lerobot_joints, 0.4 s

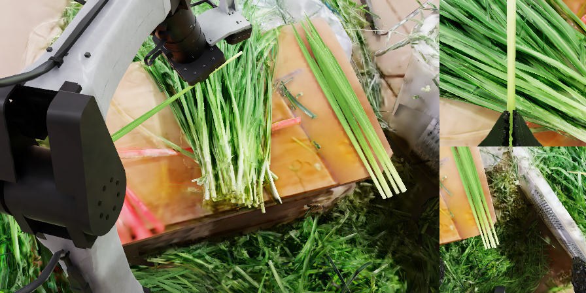R joints -12 76 99 -85 -6 -13, 270 -248 309, 46 2 -89, 3 -100 0, 94. L joints -11 109 97 -69 4 40, 389 125 138, 14 -10 -99, -78 -62 -5, 5. Camera -7 16 688, 43 12 -89, 5 -99 -10
{"right_j1.pos": -12.5, "right_j2.pos": 76.4, "right_j3.pos": 98.6, "right_j4.pos": -85.3, "right_j5.pos": -6.1, "right_j6.pos": -12.7, "right_grip.pos": 100, "left_j1.pos": -11.1, "left_j2.pos": 109.3, "left_j3.pos": 97.5, "left_j4.pos": -68.7, "left_j5.pos": 4.0, "left_j6.pos": 39.8, "left_grip.pos": 5}

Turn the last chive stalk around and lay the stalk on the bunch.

{"right_j1.pos": -12.5, "right_j2.pos": 76.4, "right_j3.pos": 98.6, "right_j4.pos": -85.3, "right_j5.pos": -6.1, "right_j6.pos": -12.7, "right_grip.pos": 100, "left_j1.pos": -20.2, "left_j2.pos": 109.7, "left_j3.pos": 97.6, "left_j4.pos": -70.3, "left_j5.pos": 5.5, "left_j6.pos": 53.4, "left_grip.pos": 3}
